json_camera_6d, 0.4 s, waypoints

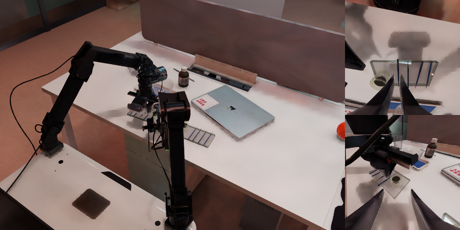R -56 12 1399, -25 -37 90, 97 -16 20, 58. L -113 -15 1452, -1 79 62, -89 -28 35, 13. Camera 940, 0 -78 -63
{"right": {"position": [-0.056, 0.012, 1.399], "rotation": [-0.074, -0.915, -0.397, 0.966, -0.164, 0.198], "gripper": 0.058}, "left": {"position": [-0.113, -0.015, 1.452], "rotation": [-0.452, 0.548, -0.704, -0.892, -0.284, 0.352], "gripper": 0.013}}

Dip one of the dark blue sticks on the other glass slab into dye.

{"right": {"position": [-0.056, 0.012, 1.399], "rotation": [-0.074, -0.915, -0.395, 0.966, -0.165, 0.200], "gripper": 0.058}, "left": {"position": [-0.112, -0.019, 1.452], "rotation": [-0.446, 0.566, -0.693, -0.895, -0.279, 0.349], "gripper": 0.014}}
